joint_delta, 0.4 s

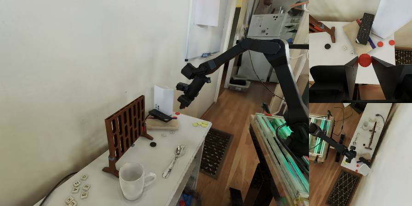R joints -26 120 83 -28 -8 -15, 444 -192 151, 43 -6 -90, -16 -99 -1, 28. Camera 330 565 502, 32 -86 -41, -94 -35 1

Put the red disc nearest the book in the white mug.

R555428481433534572494
